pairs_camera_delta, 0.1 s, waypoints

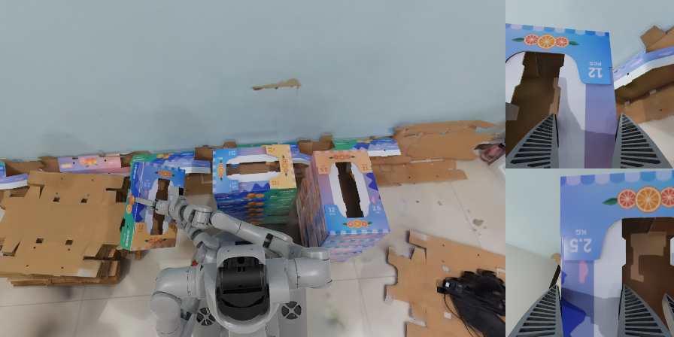R -488 147 1291, -85 -13 51, 49 15 86, 92. L -398 184 1419, -62 -48 62, 64 16 75, 92. Camera 1746, -1 -50 -86

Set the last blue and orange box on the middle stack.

R: rotation rx=-0.2 ry=-0.5 rz=+0.2 grip=-7 | L: position x=+0 y=+0 z=+0 rotation rx=+0.0 ry=+0.1 rz=-0.1 grip=-6
